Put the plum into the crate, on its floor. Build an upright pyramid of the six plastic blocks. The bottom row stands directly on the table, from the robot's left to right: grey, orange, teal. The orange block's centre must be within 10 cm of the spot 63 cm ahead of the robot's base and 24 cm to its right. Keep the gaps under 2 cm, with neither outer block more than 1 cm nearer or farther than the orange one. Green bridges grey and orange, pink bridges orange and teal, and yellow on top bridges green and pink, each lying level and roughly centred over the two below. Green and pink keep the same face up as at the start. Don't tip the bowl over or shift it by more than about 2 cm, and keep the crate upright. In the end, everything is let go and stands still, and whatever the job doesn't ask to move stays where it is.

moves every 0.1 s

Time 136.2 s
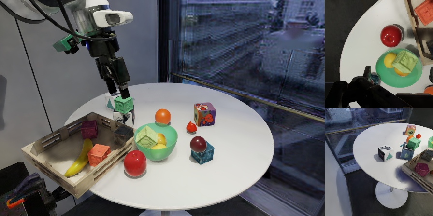C528 R470562375522597491443520580087e375457302

R508503501500500501488
R515506501501500501488
R531512503501500503492
R546516504502500504500
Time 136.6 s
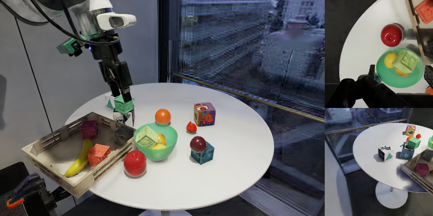C528 R473564375521597492443519580075e378457304

R565522506503500507500
R578528508503499509500
R586532511504499510500
R590534513504499511500
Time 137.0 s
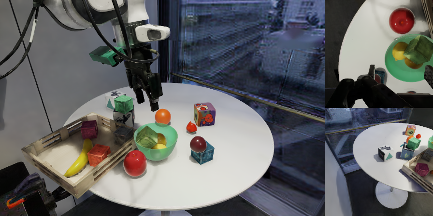C528 R492570375514599495443512581075e394458313

R590535515504499511500
R589534516504499510500
R578530514503499509500
R567525513503498508500
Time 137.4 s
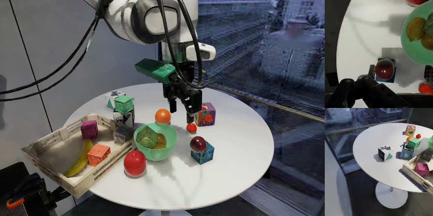C528 R515580378506600499443504582075e415466324

R552517511502498507500
R541511510502498506500
R527504508501498504500
R516500506501498503500
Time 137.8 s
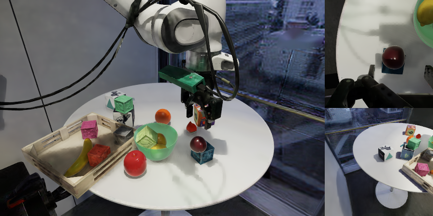C528 R526585379502600500443501582075e426473328

R508497504501498503500
R503496503
R502495502
R501496501
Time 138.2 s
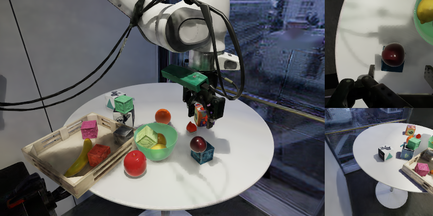C528 R527585380501600500442500582075e428474329

R502497501
hold
hold
hold
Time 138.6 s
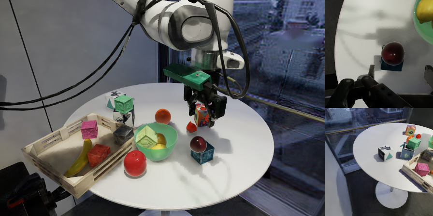C528 R528584380500600501441499581075e428475329

hold
hold
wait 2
R500515501
R501530502
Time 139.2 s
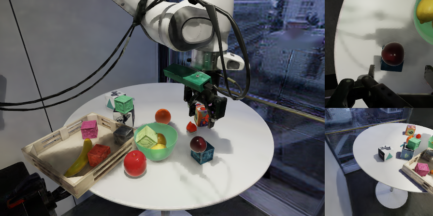C528 R528586380499600500441499581075e429476329

R502546502
R503557503
R503553503
R502546503
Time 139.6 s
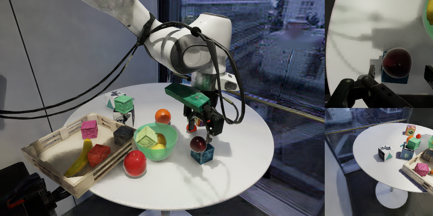C528 R528600380498600500441499581075e434481332

R501532503
R501522503501500497500
R501512503501500497500
R500505503
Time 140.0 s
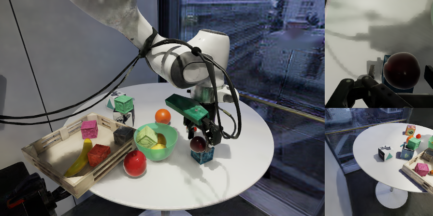C528 R529608381498600500441499581075e437484333

R500502502
R500500502
R499500502
R499500502
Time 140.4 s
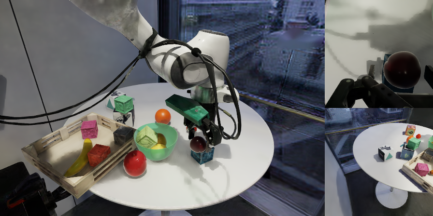C528 R529608381499600500441499581075e437484333

R498501501
R497500501
R497499500
R498498499
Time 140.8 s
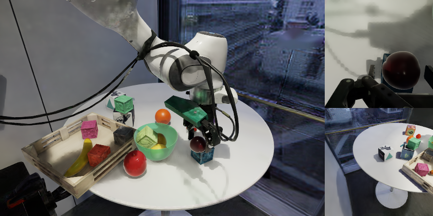C528 R529609381500600501441499581075e437484333

R498497499
R498496499
R499497499
R499498499
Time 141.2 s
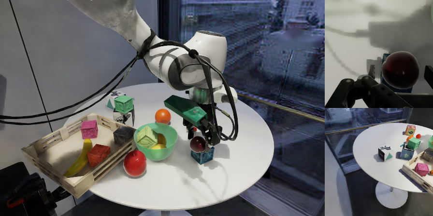C528 R529608381500600501441499581075e436483333

hold
hold
hold
hold
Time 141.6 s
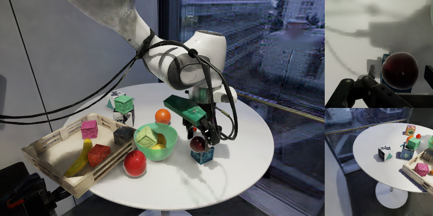C528 R528608381500600501441500581075e436483333

R501500499499501500460
R501500500499501500460
R501500500500501500460
R501500500500500500460
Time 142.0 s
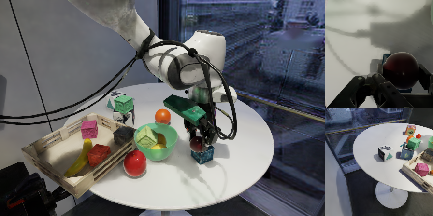C528 R528608381500600500441500581052e436483333

R501500499500500500460
R501500499500500500460
R501500499500500500460
R501500500500500500460
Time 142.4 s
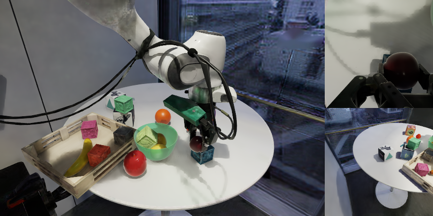C528 R528608381500600500442500581051e436483333

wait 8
R500491500
R500481500
R496462500
R491445500
R464444503
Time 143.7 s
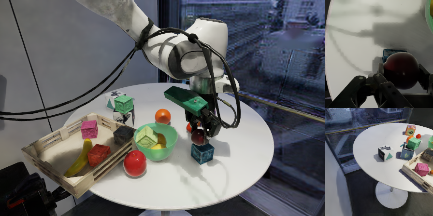C528 R529599382501600501442500581051e432479332

R438450505
R413467506
R397482506
R392490504
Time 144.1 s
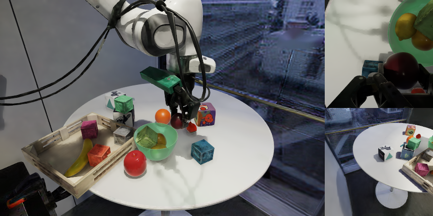C528 R508588386499600500442499581051e418469328

R393493502
R395494500
R397493500
R399492500
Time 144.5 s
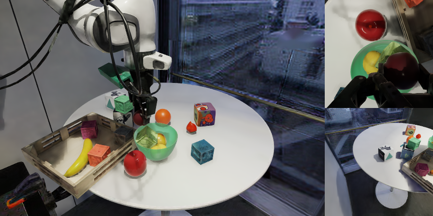C528 R479587388498600499441499581051e402461321

R400491501
R401491501
R401491502
R402491503
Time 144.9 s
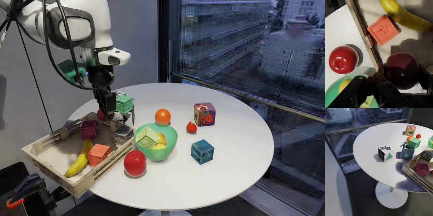C528 R449585391499600498441501581051e386457313

R404492503502501498490
R409506502502501498490
R414520501
R438545499
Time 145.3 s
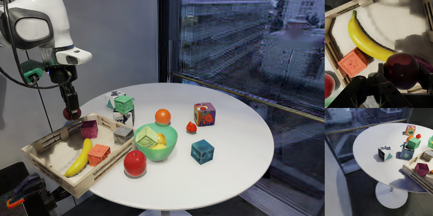C528 R422587393500600499440501580051e376457306

R460565498
R482571497
R493571499
R498560502
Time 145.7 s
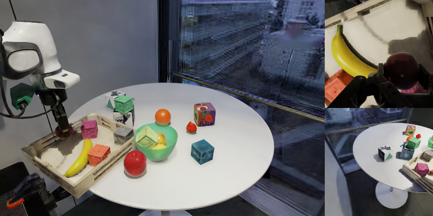C528 R415605391502600500441501581051e381457314

R500551504
R500539505
R499531507
R499523508
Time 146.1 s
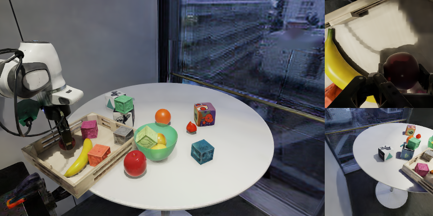C528 R415616390501600499441501581051e391460325

R500518508
R501513507
R502508506
R502505505
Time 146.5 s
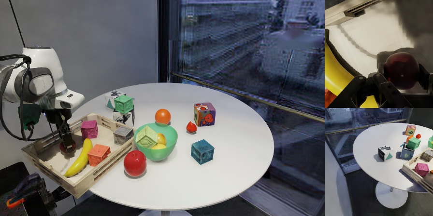C528 R414619391501600499441501581051e394461328

R502503505
R502503505
R502503504
R502503503
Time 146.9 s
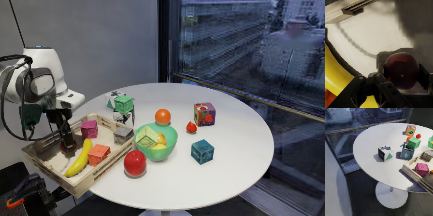C528 R414619391501600500441501581051e395461329

R501503502
R500502502
R499501501
hold
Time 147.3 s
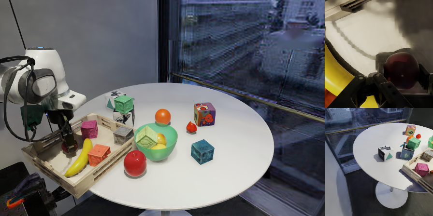C528 R415620392501600500441500581051e396462330

hold
hold
R499500500500500500524
R499500500500500500524
R499500500500500500524
